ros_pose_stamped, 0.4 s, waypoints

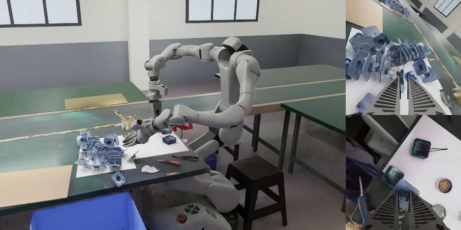R 402 -213 119, -2 12 -99, 83 55 5, 26. L 675 60 86, 59 -56 -58, -27 -82 51, 18. Camera 965 1620 827, -32 -88 -34, -94 35 0
right_pose: {position: {x: 0.4019, y: -0.2133, z: 0.1185}, orientation: {x: -0.470, y: -0.881, z: -0.049, w: 0.037}}
right_gripper: {position: 0.0262}
left_pose: {position: {x: 0.6749, y: 0.0600, z: 0.0859}, orientation: {x: 0.889, y: -0.033, z: 0.343, w: 0.302}}
left_gripper: {position: 0.0179}

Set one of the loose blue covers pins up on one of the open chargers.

right_pose: {position: {x: 0.3845, y: -0.2414, z: 0.1167}, orientation: {x: -0.445, y: -0.894, z: -0.024, w: 0.041}}
right_gripper: {position: 0.0199}
left_pose: {position: {x: 0.6755, y: 0.0600, z: 0.0866}, orientation: {x: 0.889, y: -0.034, z: 0.344, w: 0.302}}
left_gripper: {position: 0.0176}
